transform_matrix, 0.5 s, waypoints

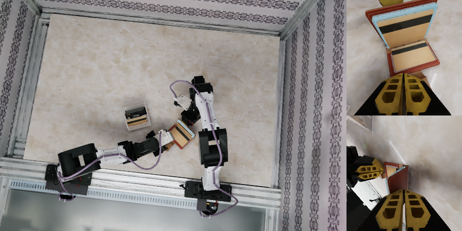R 284 -183 58, -37 25 -90, 70 -56 -44, 0. L 209 -104 12, 44 -62 -65, -82 -57 -1, 0. Camera 55 -150 1451, 18 2 -98, 11 -99 0
right matrix: 0.618 0.696 -0.366 0.284 0.786 -0.564 0.254 -0.183 -0.030 -0.444 -0.895 0.058; gripper: 0.000
left matrix: 0.366 -0.819 0.442 0.209 -0.533 -0.574 -0.622 -0.104 0.763 -0.008 -0.647 0.012; gripper: 0.000

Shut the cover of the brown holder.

right matrix: 0.625 0.702 -0.342 0.275 0.781 -0.567 0.262 -0.172 -0.010 -0.431 -0.902 0.069
left matrix: 0.372 -0.818 0.438 0.208 -0.537 -0.575 -0.617 -0.102 0.757 -0.006 -0.653 0.014
